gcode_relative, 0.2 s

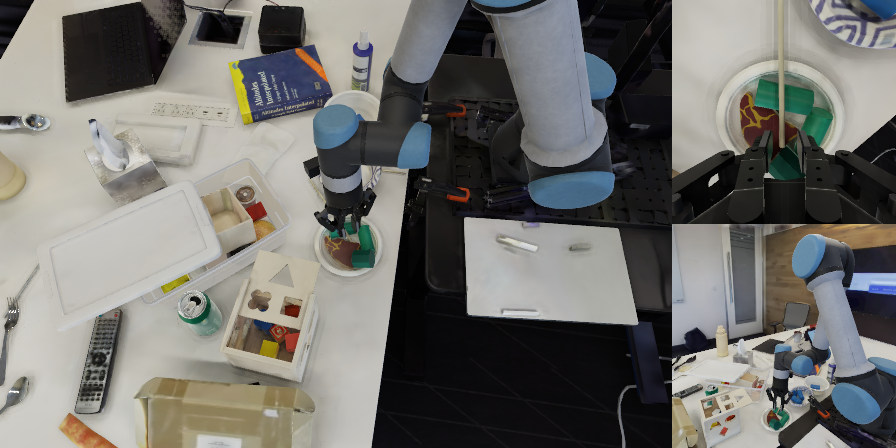R 355 138 74, -12 16 -98, -85 -53 1, 24. Camera 353 583 964, 3 -45 -89, -100 -7 0

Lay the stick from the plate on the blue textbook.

G91 G1 X-0.7 Y0.3 Z-4.9 A0.0 B0.0 C0.0 S23.8
